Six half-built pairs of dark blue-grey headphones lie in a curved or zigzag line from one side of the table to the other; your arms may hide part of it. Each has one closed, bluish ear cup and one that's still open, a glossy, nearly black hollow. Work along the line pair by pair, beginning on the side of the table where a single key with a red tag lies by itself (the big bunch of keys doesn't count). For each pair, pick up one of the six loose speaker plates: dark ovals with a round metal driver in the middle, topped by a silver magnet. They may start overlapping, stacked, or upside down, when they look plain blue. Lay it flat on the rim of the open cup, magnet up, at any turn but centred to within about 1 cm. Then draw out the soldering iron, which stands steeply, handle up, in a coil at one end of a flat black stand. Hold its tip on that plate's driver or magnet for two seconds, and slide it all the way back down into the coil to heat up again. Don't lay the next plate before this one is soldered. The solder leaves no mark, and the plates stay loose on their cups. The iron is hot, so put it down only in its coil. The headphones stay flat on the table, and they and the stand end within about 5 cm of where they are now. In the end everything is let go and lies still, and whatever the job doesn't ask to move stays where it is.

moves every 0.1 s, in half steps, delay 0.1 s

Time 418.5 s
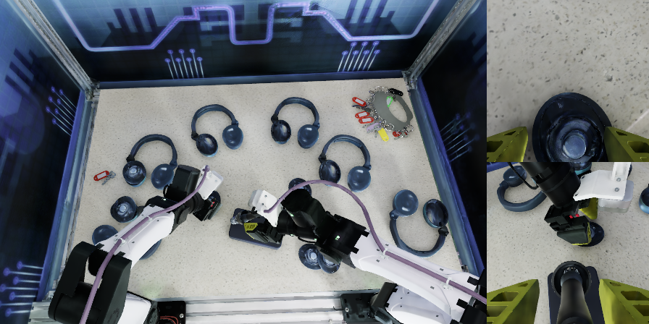C567 R496691294422557527537508593043 L467724317531587539577501436058

L497510488494500503500
L495510487494500503500
L495508489494500503500
L496504496
L498498504
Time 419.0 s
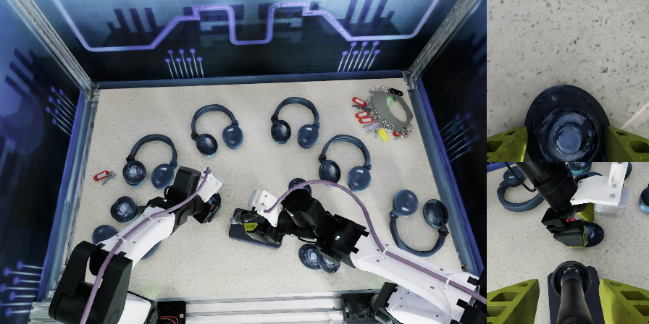C567 R496691294422557527537508593043 L467725315530588536576500435058

L497496506
L497496506
L497496506
L497496506
L497496506
L497496506
L499496506
L499496506
L499496506502500500462
L499496506504500498462
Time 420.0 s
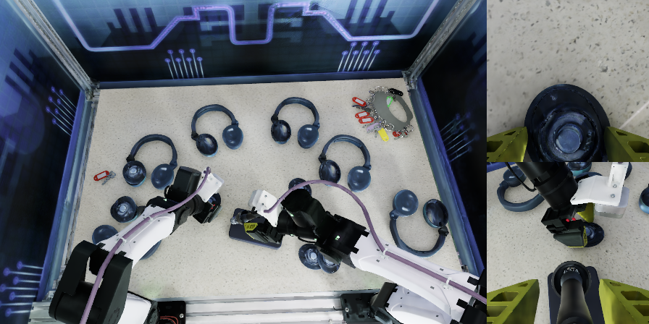C567 R496691294422557527537508592043 L467725315530588535576500435052

L500498504502498500474
L500500502502498500476
L500500502502498500476
L498500504502498500476
L498498504
L500496504504498498490
L500486504
L501478506506498499490
L501462508508498499490
L501444510508498497490
L499428524510494497490
L504412543513492495490
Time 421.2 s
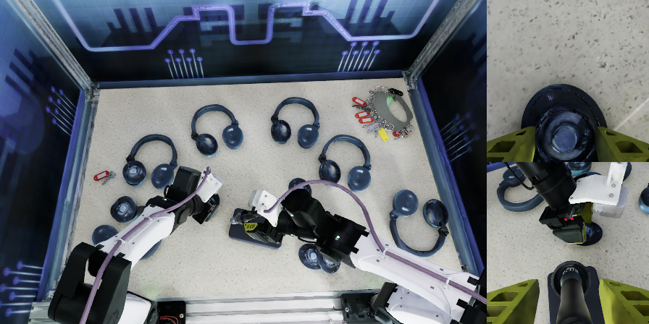C567 R496691294422557527537508592043 L467724314529589534576500435044

L503406571515486493490
L499410584511480493490
L492428594507474495490
L490456595502470498490
L488478579498472500490
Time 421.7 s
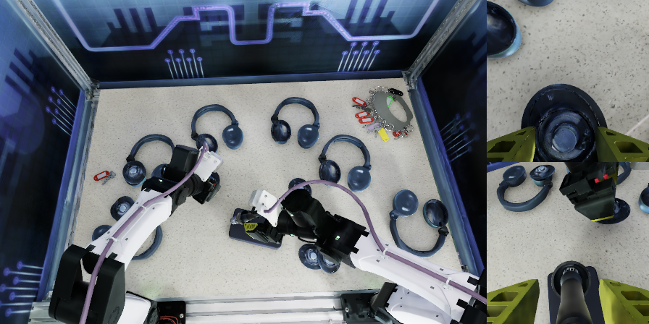C567 R496691294422557527537508592043 L468711328529587541581501441044

L486484579498472500490
L485478589500470498490
L486476599502468496490
L485482603502468496490
L486490599502468498490
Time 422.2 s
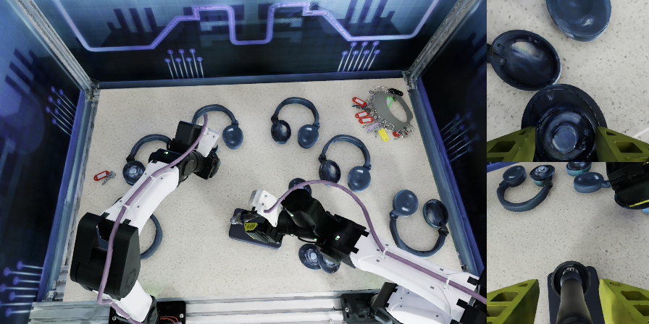C567 R496691294422557527537508592043 L466711344521588542589500454044

L488492577502472498490
L487496567502474498490
L488498559502476498490
L488494555502480498490
L487498545504484498490
